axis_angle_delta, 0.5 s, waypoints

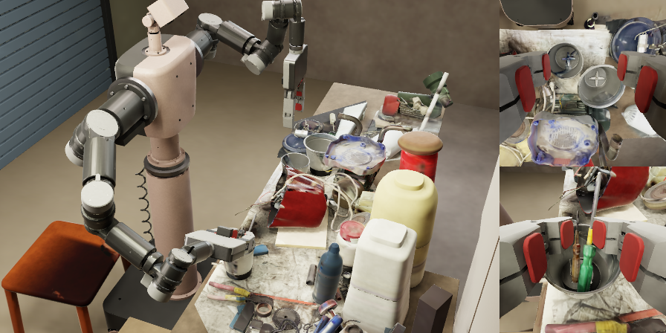R 392 -268 126, 5 86 -51, 100 -6 0, 27. L 390 278 254, -1 6 -100, 6 100 6, 100. Camera 883 -1532 1310, -29 77 -56, 94 35 0

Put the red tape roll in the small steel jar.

right position: 0.0 -0.3 0.7; rotation: -0.38 -0.89 -0.23 0.1; gripper: 3.2
left position: 0.0 0.0 0.0; rotation: -0.39 0.14 -0.91 0.1; gripper: 10.0
